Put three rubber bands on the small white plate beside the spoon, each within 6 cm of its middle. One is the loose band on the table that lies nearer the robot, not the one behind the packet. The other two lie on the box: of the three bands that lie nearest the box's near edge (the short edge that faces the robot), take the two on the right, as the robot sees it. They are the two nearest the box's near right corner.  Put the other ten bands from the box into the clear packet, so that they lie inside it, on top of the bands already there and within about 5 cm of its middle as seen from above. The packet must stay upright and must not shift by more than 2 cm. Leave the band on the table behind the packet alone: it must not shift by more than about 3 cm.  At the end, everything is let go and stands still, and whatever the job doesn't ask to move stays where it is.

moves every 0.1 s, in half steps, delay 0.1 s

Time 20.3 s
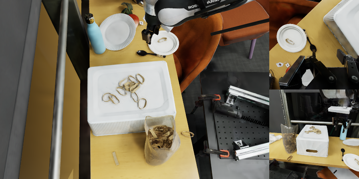C563 R517691409500600500448500415060e618585357

R453496369500416500500e488488449
R460494361500408500500e492484445
R470490361498408501500e498480443
R480486371498412501500e504478444
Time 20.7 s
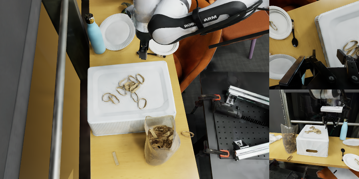C563 R509691389501600500488500401060e614585350

R490484386500420503500e509476447
R496484407498434504500e512478457
R502486438497454502500e514480469
R505488468495476504500e514484482
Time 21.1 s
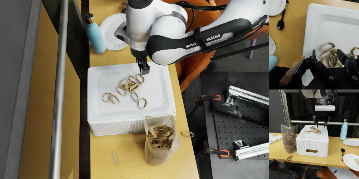C563 R505690372502600501529501404060e613584344

R507492489497490505500
R509494498497496505500
R509494498
R506492495
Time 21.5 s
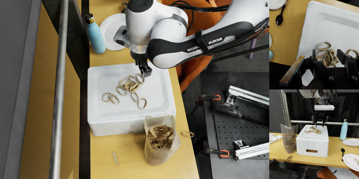C563 R506690370502600501537500407060e614583342

R502492493497502505500
R502492496
R502494496
R500498497
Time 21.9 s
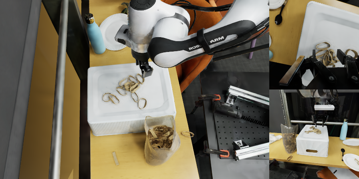C563 R506689369501600500536500407060e615582342

hold
hold
hold
hold
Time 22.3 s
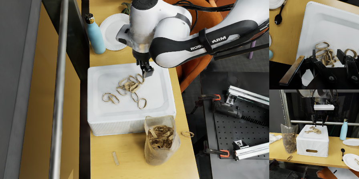C563 R506689369500600500536500407060e615581342

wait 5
R496522501500500500507
R496542501500500500507
R496560501500500500505
R497574500
R496574501
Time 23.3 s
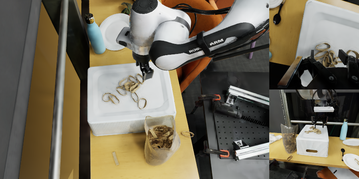C563 R506693369500600500536500407067e614582342

R496570501
R496556501
R496548501
R496534501
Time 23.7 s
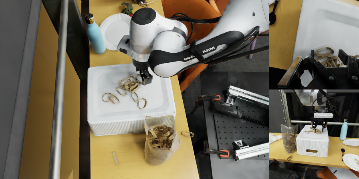C563 R506703369500600499536499407067e611585343

R496526501
R497518502
R498510501
R500506500
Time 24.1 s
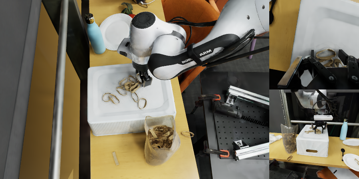C563 R506706369500600499536499407067e610587343

R503502500
R503502500502500499460
R503502500502500499460
R503502500502500499460
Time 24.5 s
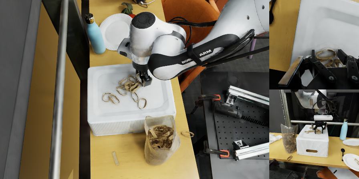C563 R506706369500600499536499407059e609587343

R503502500502500499460
R503502500502500499460
R503502500502500499460
R503502500502500499460
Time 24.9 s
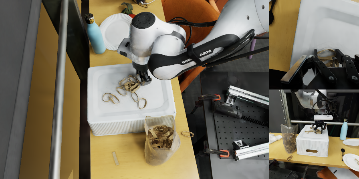C563 R506706369500600499536499407052e609587343

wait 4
R503480500
R503458500
R506420508
R511384517
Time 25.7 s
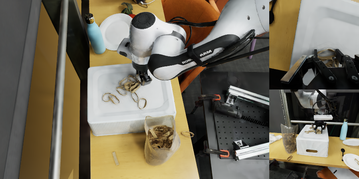C563 R506705369499600500536500407052e610586343

R520364538
R526360556
R523400548
R517440532
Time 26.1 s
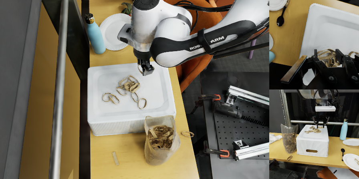C563 R508689373499600501535501406052e616581342

R508476514
R501492502
R500496500496496498490
R500496500
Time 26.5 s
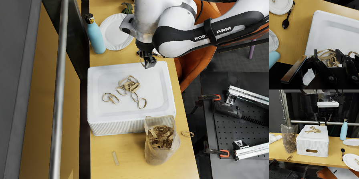C563 R509684376499600501535502406052e618579342

R498494501
R496494501
R494494499
R493496498
